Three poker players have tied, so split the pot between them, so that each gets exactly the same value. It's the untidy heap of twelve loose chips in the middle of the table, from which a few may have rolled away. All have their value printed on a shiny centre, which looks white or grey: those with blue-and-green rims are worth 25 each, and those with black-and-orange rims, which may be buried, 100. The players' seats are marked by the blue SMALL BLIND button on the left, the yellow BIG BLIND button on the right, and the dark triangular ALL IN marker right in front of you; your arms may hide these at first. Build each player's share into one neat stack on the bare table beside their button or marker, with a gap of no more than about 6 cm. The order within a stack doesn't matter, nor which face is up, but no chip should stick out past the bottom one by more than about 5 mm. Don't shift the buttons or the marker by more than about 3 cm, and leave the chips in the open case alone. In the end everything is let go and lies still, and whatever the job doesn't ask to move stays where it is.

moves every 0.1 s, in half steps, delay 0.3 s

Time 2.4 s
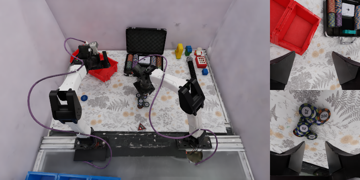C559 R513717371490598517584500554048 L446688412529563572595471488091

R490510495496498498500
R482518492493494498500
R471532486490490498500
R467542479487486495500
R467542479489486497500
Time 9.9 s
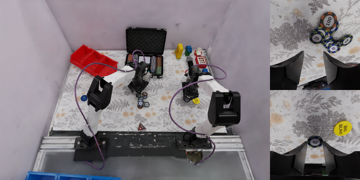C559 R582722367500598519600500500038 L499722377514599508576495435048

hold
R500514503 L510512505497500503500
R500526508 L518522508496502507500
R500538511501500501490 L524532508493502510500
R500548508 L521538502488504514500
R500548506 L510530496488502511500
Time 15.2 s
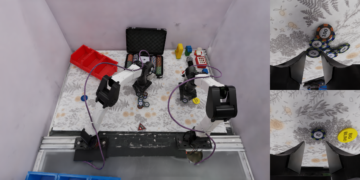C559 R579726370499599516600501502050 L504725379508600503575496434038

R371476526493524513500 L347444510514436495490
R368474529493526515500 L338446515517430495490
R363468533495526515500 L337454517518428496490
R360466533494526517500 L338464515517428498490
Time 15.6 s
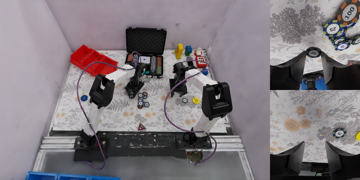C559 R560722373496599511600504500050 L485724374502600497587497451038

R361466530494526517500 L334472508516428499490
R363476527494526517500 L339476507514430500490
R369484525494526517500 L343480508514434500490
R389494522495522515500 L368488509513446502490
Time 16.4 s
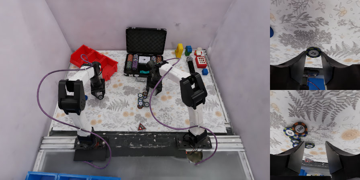C559 R521727379487599503598513487050 L434723372499600501598500521038

R472468523508510509500 L485480514513494502490
R477464522508508509500 L491478514510496502490
R478464521510506507500 L493476513510498502490
R480464522510504507500 L493474513510498502490
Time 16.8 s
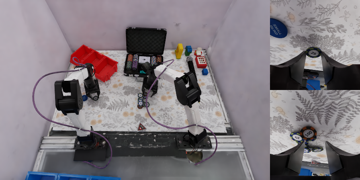C559 R517730378486599500598513483050 L429725372499600502596501528038

R480464522510504507500 L493474513510498502490
R482468519510504507500 L494476511510498502490
R490476510505502506500 L494480511507498502490
R494484503 L497488508
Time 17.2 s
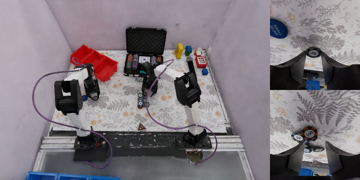C559 R516728380485599502597515481050 L428725372499600503596500529038

R497486503 L498494507
R497486503 L498498504
R499486501
R499488501
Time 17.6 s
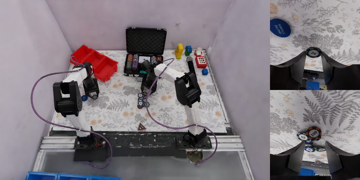C559 R515727381484599503597517480050 L428722374498600507595500530038

R499488501 L500502497
R500494503 L502502496
L502502496
R501504499 L502504496
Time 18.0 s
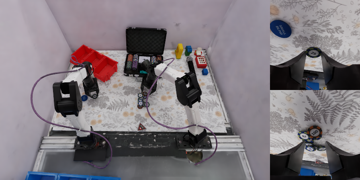C559 R515725381483598505596518480050 L428722374498600507595500530038

R501504499 L500504497
R501504499
R501504499
R501504499
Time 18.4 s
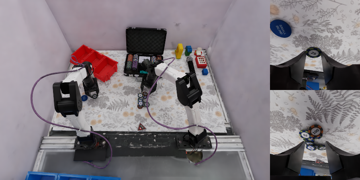C559 R515725381482598505596518480050 L428722374498600507595500530038

R501504499
R501504499
R501504499
R501512501 L493516501
R500520506497502500500 L487530504
R500528508 L480542508
R498534510496502501500 L479548509
R497540511 L484546509
R497542511 L493544507503506500490
R500540511 L498538507504506499490
R500534511 L500534506503506500490
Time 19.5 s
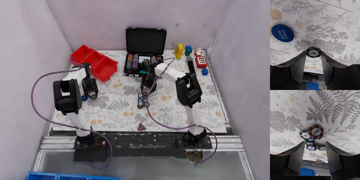C559 R514726382481598505596519480050 L424727375498600505595500532038

R500530511 L498528504503506500490
R501530510 L500526503
R503530509 L500522500
R503528509 L501520499
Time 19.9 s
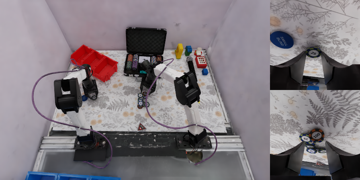C559 R513728382481598504596519480050 L424730376498600506595500532038

R503526509 L500518497
R504526507 L502516496
R504524507 L500516494
R504524507 L502514493
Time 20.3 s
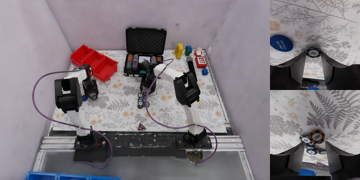C559 R513729382481598504596519480050 L424731377497600507595500532038

R504522507 L502512493
R504514504 L501508499
R501504504 L501504501
R500496503 L500504500
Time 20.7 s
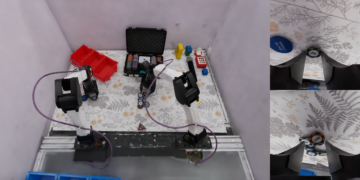C559 R513732383482598503596519480050 L424733376498600507595500530038

L501504501
L501504501
L501504501
L501504501
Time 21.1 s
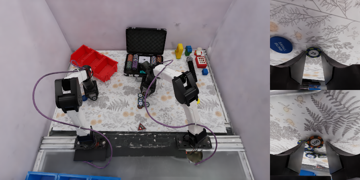C559 R514732383482598503596518479050 L424733376498600507596500530038

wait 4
R500498500500500500477 L500504500500500500514
R500498500500500500477 L501504501500500500512
R500498500500500500484 L501502501500500500510
R501498499500500500489 L507502502
R501480499500500500490 L507482502
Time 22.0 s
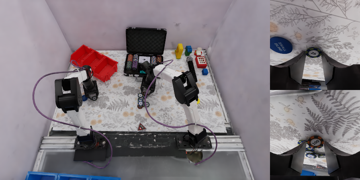C559 R514732383482598503596519479038 L423733376496600507596501529049

R500460497500500500489 L507460502
R501440499 L517434500500502497500
R503426494 L528410498500506497500
R517428486 L560400496503520497500
R530434480499498496490 L589400490504532499500
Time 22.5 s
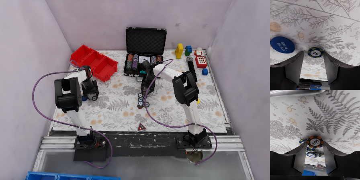C559 R513730385481598504596519479038 L423732375497600506596502529049

R562450472502496493490 L627418477503546497500
R586464468505492490490 L647436469501556499500
R626482458506488486490 L659452465501562499500
R653494455508484482490 L664458463501564499500
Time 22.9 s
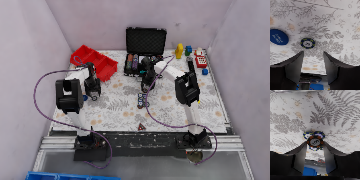C559 R514721385481598505596520479038 L433724375497600507599502516049

R665500456512480481490 L664458466503564497500
R668500462516478479490 L661458472504564499500
R667500464518476481490 L661466475501564499500
R664504463519474479490 L659476468499564501500
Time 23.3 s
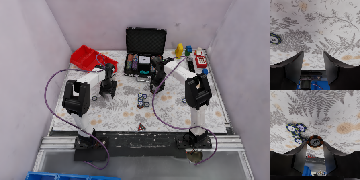C559 R535719378486599505597515481038 L459722370499600507598502480049

R659512465518474481490 L651486465497562503500
R654522465516472479490 L642488464497560503500
R631532470513474482490 L620494469499552501500
R612538473510474482490 L600498474499544501500
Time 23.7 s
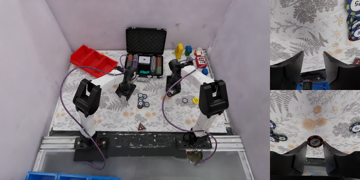C559 R560718372492599512599509487038 L485722367503600508585502447049

R577536482509478486490 L566496479499532501500
R554530487507480487490 L547490486499522501500
R530520494506484492490 L526480489497512500500
R517514495504488493490 L516474493499506499500
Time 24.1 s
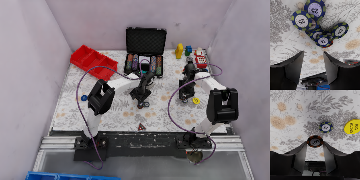C559 R578722368497599516600504494038 L503726363504600507569503428049

R510510493503492494490 L507472493
R507510490502494496490 L506472492
R506510486499496496490 L507472490
R506510486499496496490 L506472492
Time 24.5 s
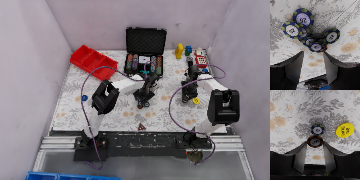C559 R581723369498598519600502498038 L505727363504600507566503425049

R506508486 L506476492
R504504493 L505482490
L502488490
L502490496
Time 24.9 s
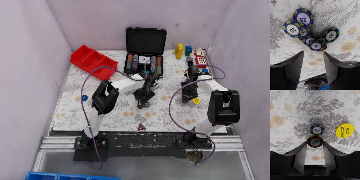C559 R581724367499598519600501500038 L506725363504600507566503425049

L501492501
L501492504
L501494504
L501494504
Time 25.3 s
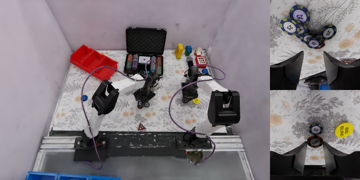C559 R582724367499598519600500501038 L506725361503600505565502424049

L501494504
L503494503
L501494504
L501494504
L503494503
L503496503
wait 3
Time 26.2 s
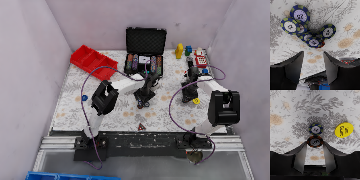C559 R582724367499598519600500501038 L506724361504600506565502424049

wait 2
R500510503 L503508503501500499500
R501518507 L504516504502500496500
R504526510 L504522504503500494500
R503534511501500501490 L500528503503500494500
R504538510 L497532497
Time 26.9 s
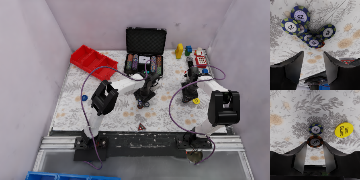C559 R582724367499598520600500501038 L507724362505600507565502424049

R504534510 L499528499
R503528511 L500524500
R501524510 L499524499
R500522506 L495526494
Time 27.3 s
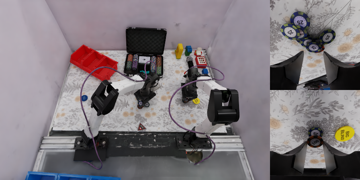C559 R582728369500598520600500500038 L508726363508599509565502424049

R500520503 L492528494496502504500
R500518503 L490528493494502505500
R500518500 L489530491494500505500
R500516500 L488530490494500505500
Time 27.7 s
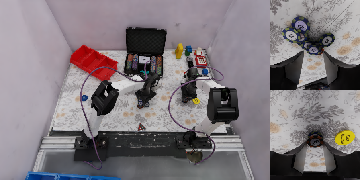C559 R582729370500598522600500500038 L509726364510599511565502424049

R500514500 L488530490494500505500
R500514497 L486530488493500507500
R500514497 L486528488493502507500
R500512497 L488526490493500507500
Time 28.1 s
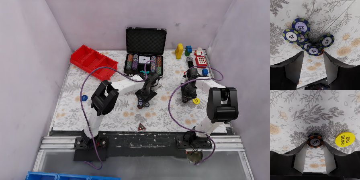C559 R582730370500598522600500500038 L509726364511599511565502424049

R499506499 L490522493494500505500
L493518496496500504500
L493516496
L496510498
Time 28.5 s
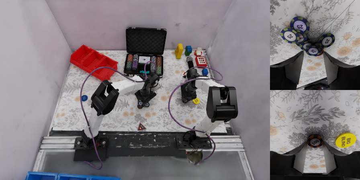C559 R583732370500598520600500500038 L509728363510599510565501424049

hold
L501498504
L501498504
L501496504
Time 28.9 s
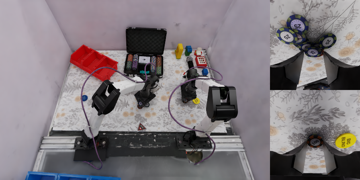C559 R583732370499598520600500501038 L508730362508599508565501424049

L501496504
L501496501
L501498501
L501498501
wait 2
R500500500500500500514 L501498501500500500477
R500500500500500500512 L501498501500500500477
R500500500500500500511 L501498501500500500483
L501498501500500500489
R500480500 L501480501500500500489
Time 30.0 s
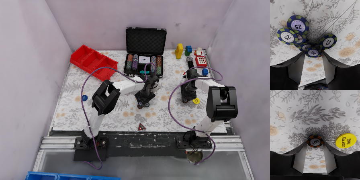C559 R583732370499598520600501501049 L508730363508599508565501424038

R500462500 L501464501500500500489
R493440498500498500500 L500446500
R486418502503494500500 L497436497
R463416505507488499500 L482440495497496503490
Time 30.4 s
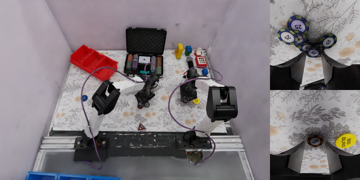C559 R583732369499598519600501501049 L508729363508599508565501424038

R445426497507480499500 L468444495497494503490
R417452485506472500500 L434458497497484503490
R404470480504468502500 L409460500499474501490
R396478483507466502500 L374464504500462500490
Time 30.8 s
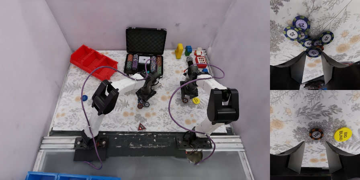C559 R580724370499598521600501504049 L509724364508599508565501424038

R391482484507466502500 L354468509501452499490
R390484483510468502500 L344476513503444497490
R389484487511468503500 L344480516503442497490
R388484493513470505500 L345484517504442499490
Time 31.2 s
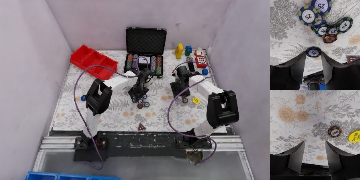C559 R563721367493597521596501527049 L491721365504600506576501435038

R390484500514470506500 L347488516504444499490
R385484507515470507500 L345490514504444499490
R381486508515470507500 L344490513501446499490
R382494509514470509500 L350498513501448499490
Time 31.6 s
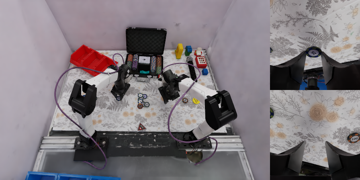C559 R546720361488597521588501548049 L464719369502600506592501462038

R384500508514470509500 L358508510501452499490
R401510511513476507500 L381520502501462499490
R412516512511478509500 L405526502501470499490
R432512515511484509500 L438526501501482499490
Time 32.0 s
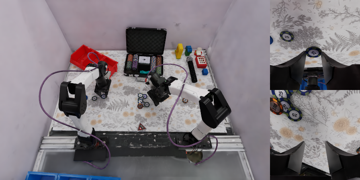C559 R529721359482596521577501564049 L438720373500600506600500493038

R446508518511488509500 L462528500500490500490
R458496520511492509500 L485524495
R468490519510496507500 L497520491
R475486518508496506500 L502514490
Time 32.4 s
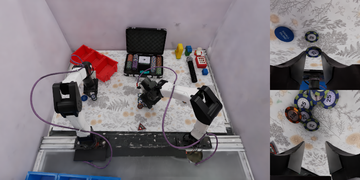C559 R521726358479596520571501571049 L425722374499600508600500509038

R478486515508498506500 L502512490
R480486516507498504500 L502510490
R480488516507498504500 L503510489
R483488514505498506500 L502510490
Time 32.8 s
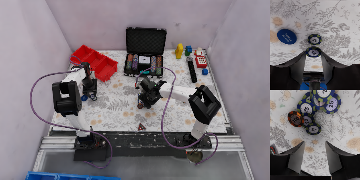C559 R520727358478595521570501571049 L424723374499600509600500509038

R487492510 L502506493
R496498504 L502504496
hold
hold
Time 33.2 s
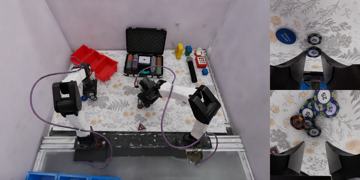C559 R517725360475594523569501572049 L424724373499600507600500509038

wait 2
R499502499500494497500 L501508504
R497504500500488497500 L503516509
R494510500499480496500 L503524511500500497490
R494516500499476496500 L503528511
